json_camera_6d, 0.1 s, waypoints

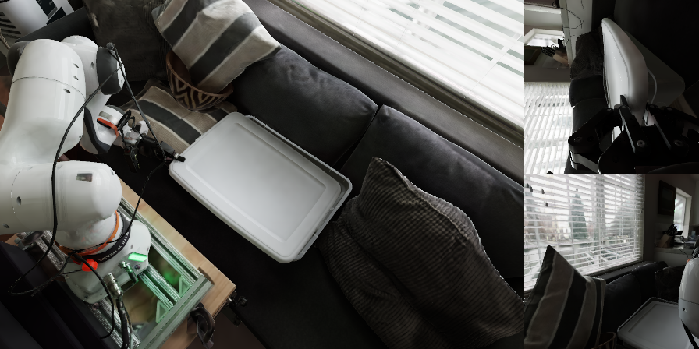R -309 -52 1091, 92 40 1, -20 44 88, 22. Camera 1119, 0 -45 -89
{"arm": {"position": [-0.309, -0.052, 1.091], "rotation": [-0.343, 0.807, -0.481, -0.197, 0.439, 0.877], "gripper": 0.022}}

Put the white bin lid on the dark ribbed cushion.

{"arm": {"position": [-0.312, -0.066, 1.065], "rotation": [-0.349, 0.831, -0.433, -0.107, 0.424, 0.899], "gripper": 0.000}}
